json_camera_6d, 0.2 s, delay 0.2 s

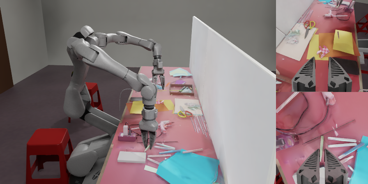R 60 307 1480, 0 94 35, 92 13 -36, 20. L 173 -32 2146, 4 99 -13, -99 2 -15, 59. Camera 810, 0 -94 -34
{"right": {"position": [0.060, 0.307, 1.480], "rotation": [0.381, -0.321, 0.867, 0.925, 0.131, -0.357], "gripper": 0.020}, "left": {"position": [0.173, -0.032, 2.146], "rotation": [0.149, -0.136, -0.979, -0.988, 0.021, -0.153], "gripper": 0.059}}

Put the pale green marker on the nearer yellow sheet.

{"right": {"position": [0.060, 0.305, 1.479], "rotation": [0.380, -0.321, 0.868, 0.925, 0.131, -0.356], "gripper": 0.000}, "left": {"position": [0.172, -0.033, 2.146], "rotation": [0.150, -0.138, -0.979, -0.988, 0.019, -0.154], "gripper": 0.060}}
